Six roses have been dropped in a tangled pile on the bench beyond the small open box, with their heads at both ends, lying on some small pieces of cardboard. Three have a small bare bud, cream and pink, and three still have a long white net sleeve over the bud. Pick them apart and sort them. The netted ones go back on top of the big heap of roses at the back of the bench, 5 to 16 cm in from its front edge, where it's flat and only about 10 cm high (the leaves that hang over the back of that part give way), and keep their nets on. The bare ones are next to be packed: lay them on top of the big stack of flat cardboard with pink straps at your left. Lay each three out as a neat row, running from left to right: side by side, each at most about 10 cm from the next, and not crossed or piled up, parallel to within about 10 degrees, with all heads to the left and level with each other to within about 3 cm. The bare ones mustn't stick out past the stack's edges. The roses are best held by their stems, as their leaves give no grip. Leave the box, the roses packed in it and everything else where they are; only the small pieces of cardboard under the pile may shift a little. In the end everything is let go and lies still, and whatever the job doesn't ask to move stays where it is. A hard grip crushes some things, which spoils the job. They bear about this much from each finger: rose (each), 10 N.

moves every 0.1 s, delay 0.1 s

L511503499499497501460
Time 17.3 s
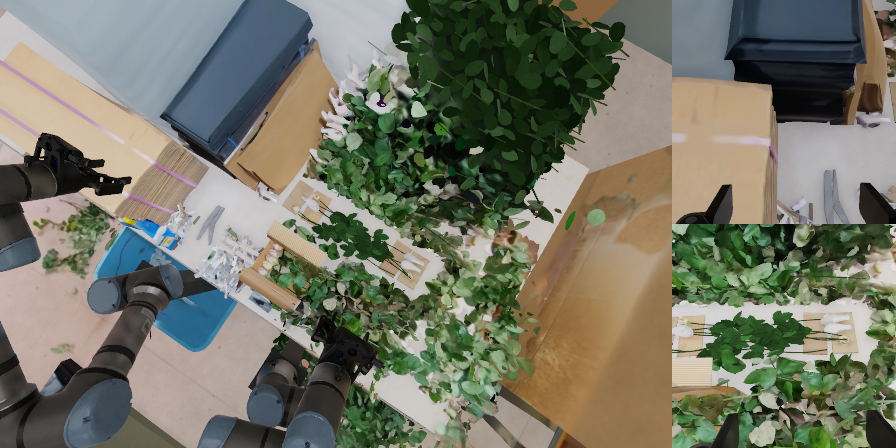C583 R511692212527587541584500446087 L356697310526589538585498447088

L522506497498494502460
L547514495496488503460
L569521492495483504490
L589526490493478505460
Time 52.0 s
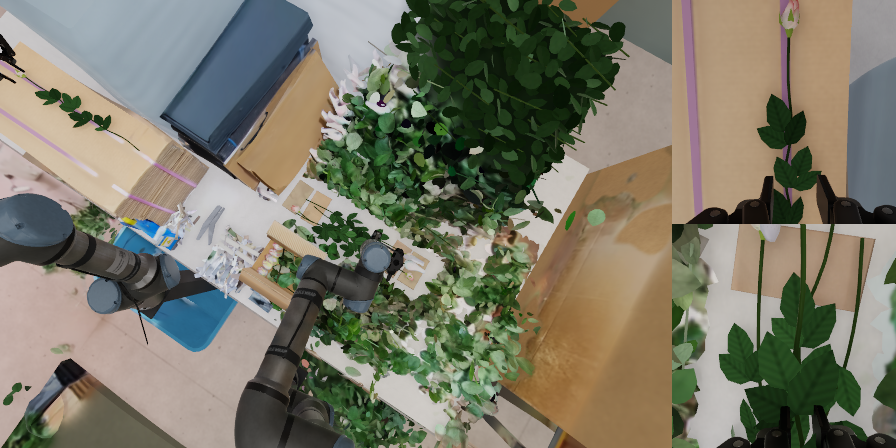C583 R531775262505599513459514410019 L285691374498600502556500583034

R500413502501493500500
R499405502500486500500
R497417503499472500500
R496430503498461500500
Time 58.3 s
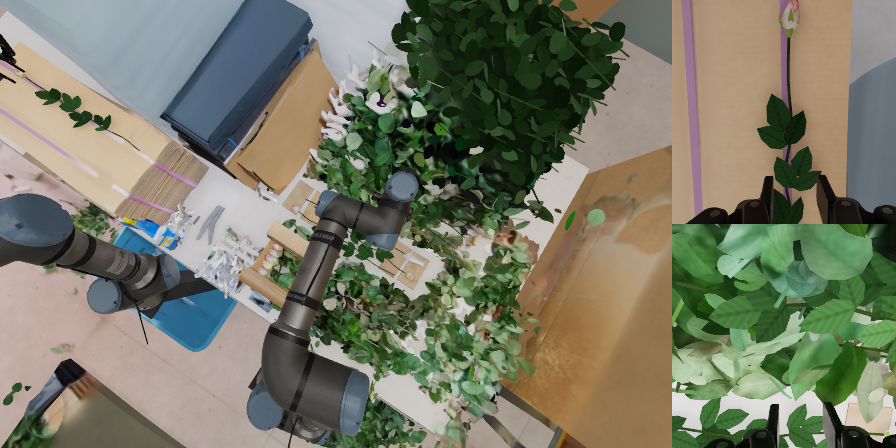C583 R546758292507600499583493445034 L285691374498600502556500583034

R486512474501560501500
R486512474501560501500
R486512474501561500500
R486512474501561500500
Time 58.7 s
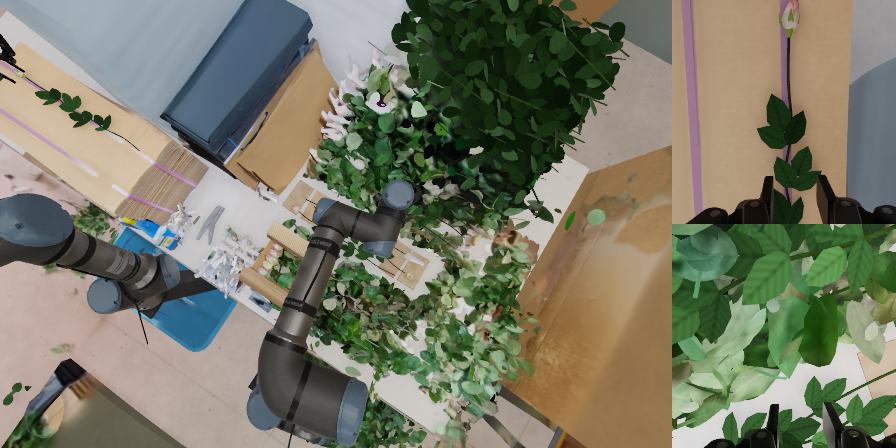C583 R544761287506600497551494414034 L285691374498600502556500583034

R486512474501561500500
R485512474501561500500
R486511474502559500500
R486511475502558500500
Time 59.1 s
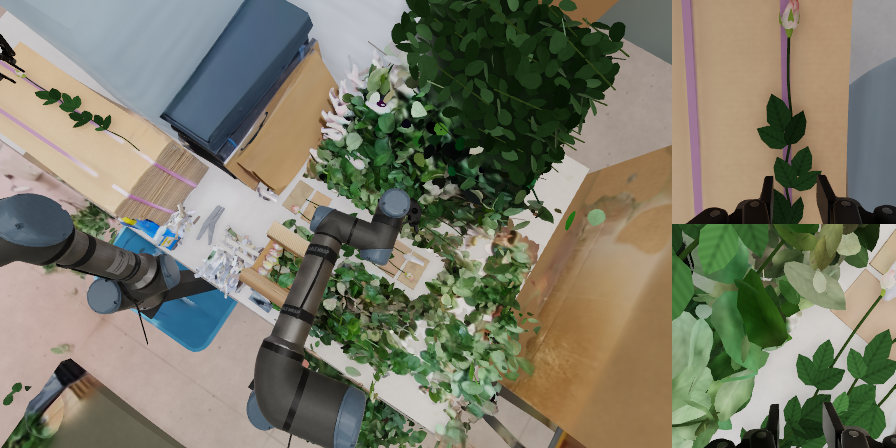C583 R540764281504600495503495400034 L285691374498600502556500583034

R489509478501549500500
R491508482501541500500
R493505487501528500500
R496503492500517500500
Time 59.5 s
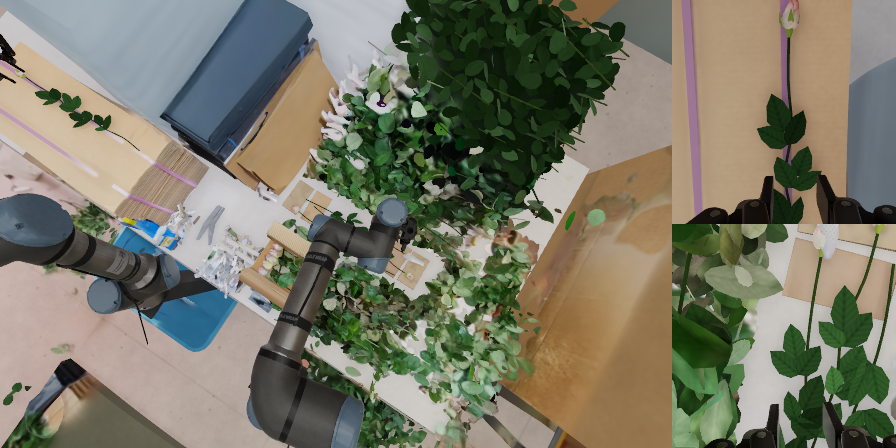C583 R538767275502600495458496409034 L285691374498600502556500583034

R497501495500509500500
R498500497500504500500
R499499498
R499499499
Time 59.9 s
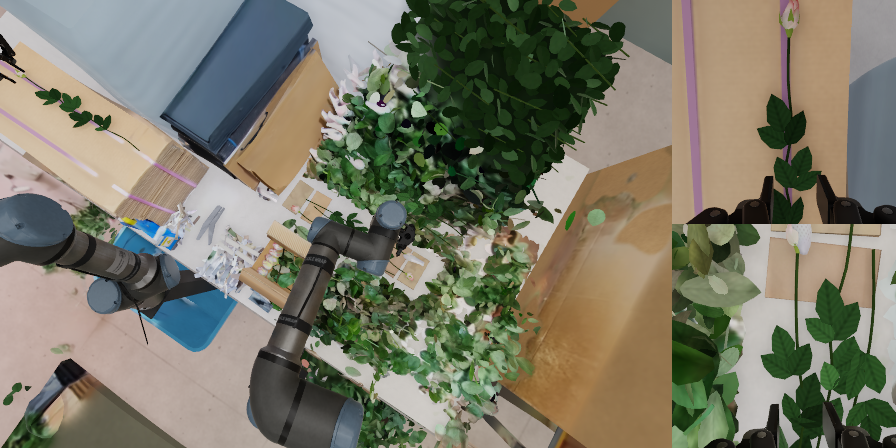C583 R537768274501600495451496413034 L285691374498600502556500583034

hold
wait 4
R500508500
R501515499
R501531498
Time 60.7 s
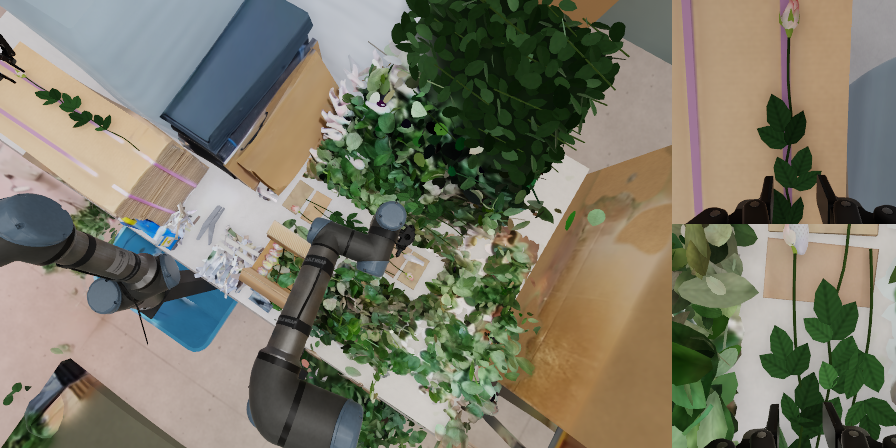C583 R537768274501600495451497413034 L285691374498600502556500583034

R502545497
R502552496
R503554496
R502550496
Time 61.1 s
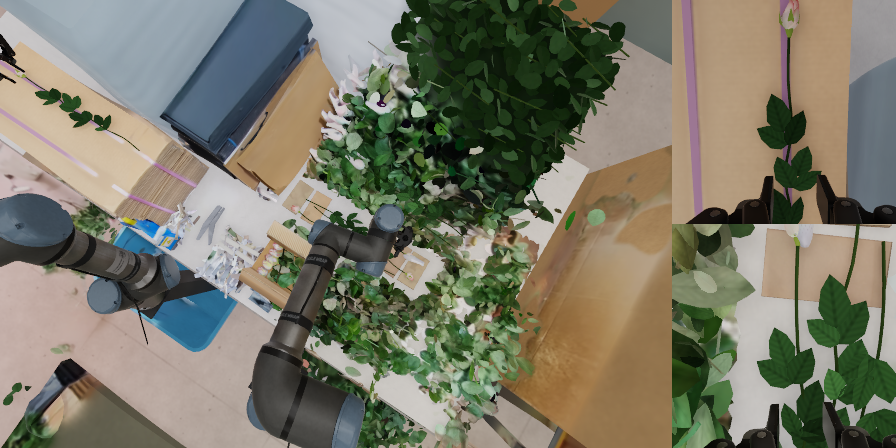C583 R537778274501600496451497413034 L285691374498600502556500583034

R502545497
R501537497
R501530498
R501522498500501500493
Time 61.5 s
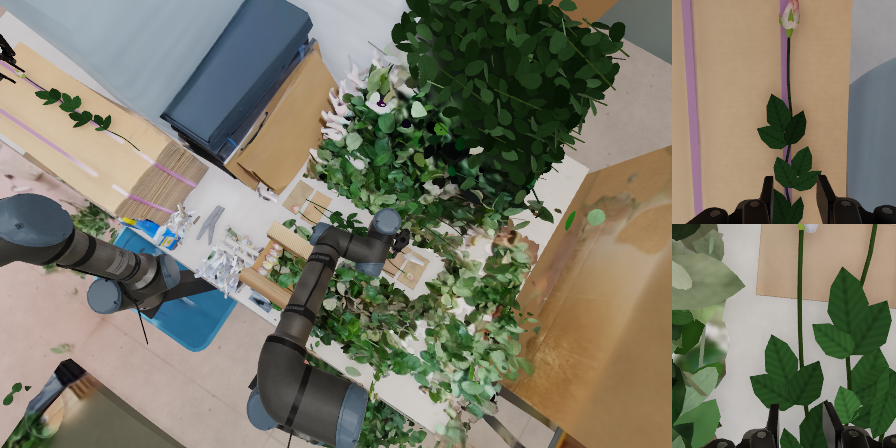C583 R538787273501600496451497413034 L285691374498600502556500583034

R501515498500501500493
R501511499500501500493
R500508499
R500507499
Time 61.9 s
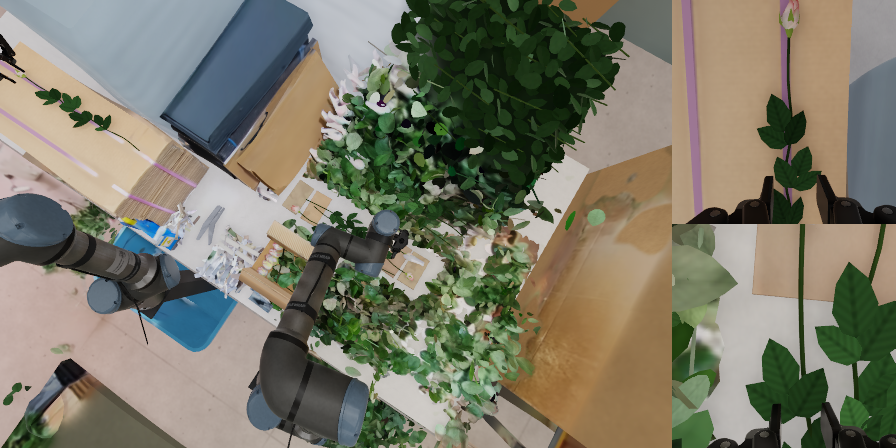C583 R538790273501600496451497413029 L285691374498600502556500583034

R500507499
R500506499
R500505499
R500504499
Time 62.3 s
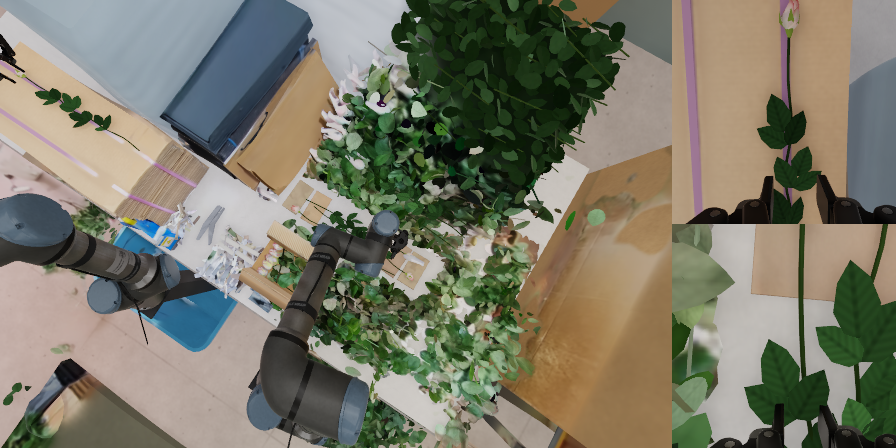C583 R538791273501600496450497413027 L285691374498600502556500583034

R500503499
R500503499
R500502499
hold
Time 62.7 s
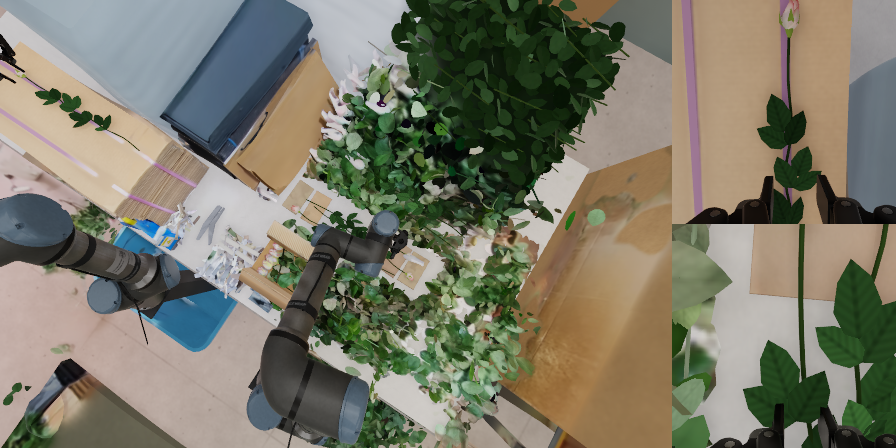C583 R538792273501600496450497413027 L285691374498600502556500583034

hold
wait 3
R501499501500499500495
R500499501500499500495
R500498501500500500495
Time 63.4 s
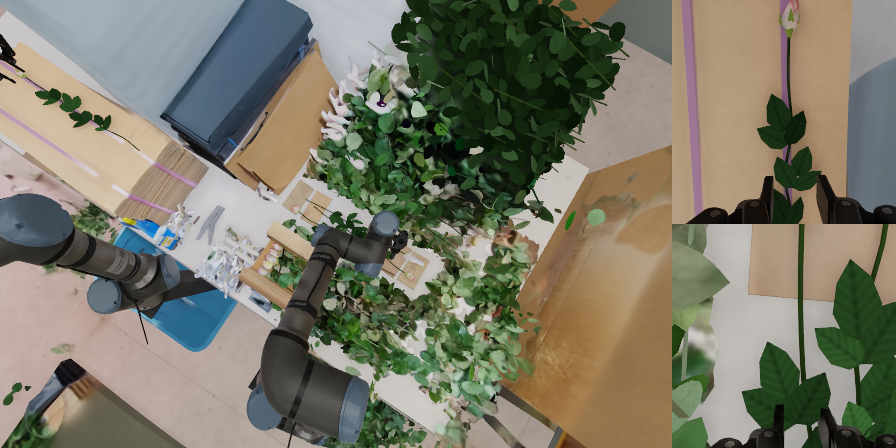C583 R538792272501600495450497413027 L285691374498600502556500583034

R500498501
hold
hold
hold
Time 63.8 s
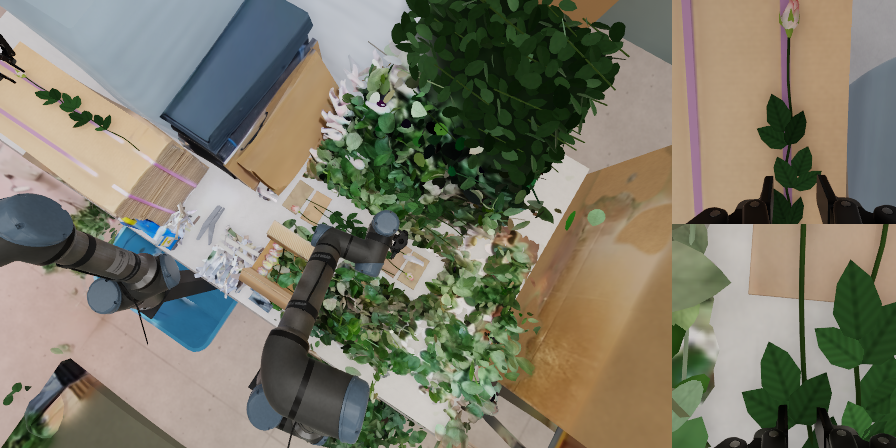C583 R538792273501600495450497413022 L285691374498600502556500583034

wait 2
R500500500500500500505
R500501500500499500505
R500501500500499500505
R500501500500499500505
hold
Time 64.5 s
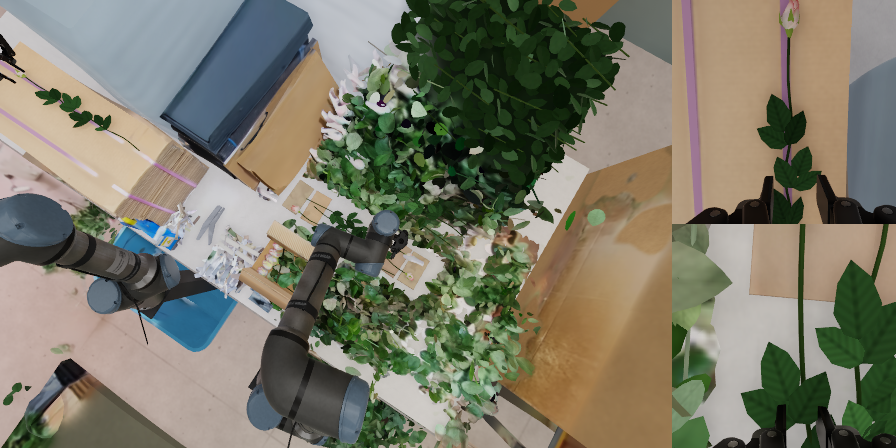C583 R538792273501600495450497413025 L285691374498600502556500583034

hold
hold
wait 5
R500501499500501500494
R500501499500501500494
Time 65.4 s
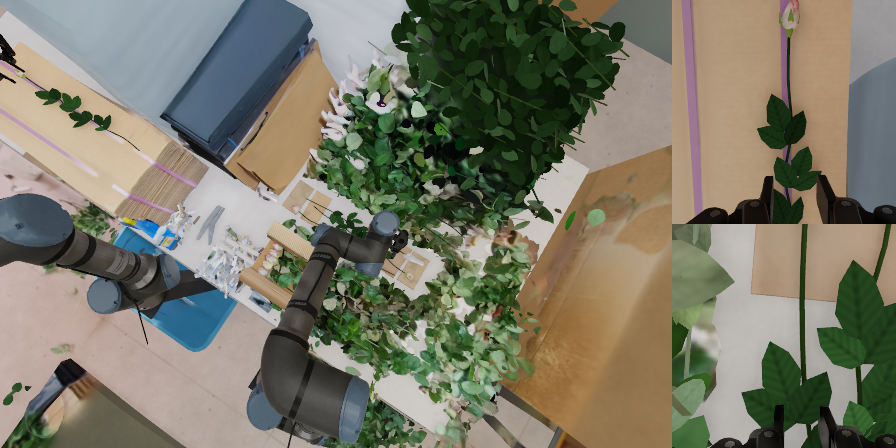C583 R538792273501600495451497413027 L285691374498600502556500583034

R500501500500500500494
hold
hold
hold
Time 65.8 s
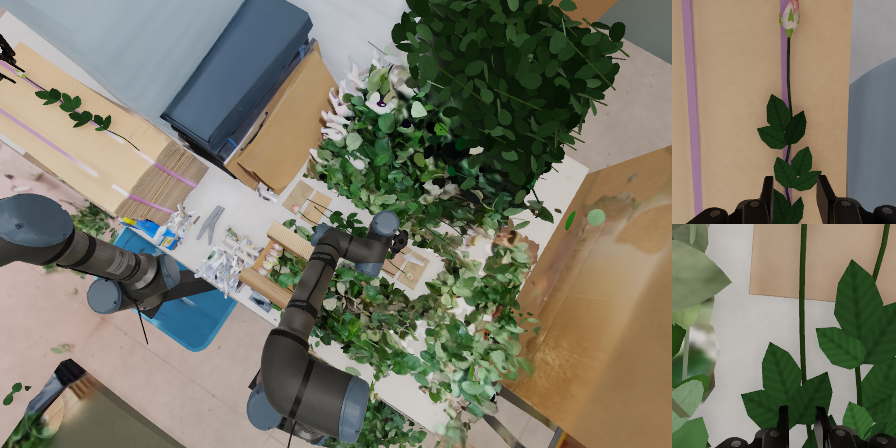C583 R538793273501600495451497413021 L285691374498600502556500583034

R500494500
R500487500
R500477500
R501467501
R501451501
